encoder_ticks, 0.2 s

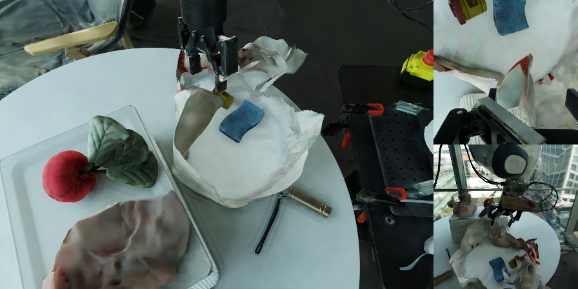R joints 8 16 -16 -117 27 125 -67, 567 -9 199, -4 32 -95, -66 70 27, 81. Camera 518 345 621, 4 -46 -89, -100 -9 0
2137,2227,1867,718,2355,3465,1282,81

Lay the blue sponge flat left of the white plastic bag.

2163,2097,1857,463,2271,3711,1210,80
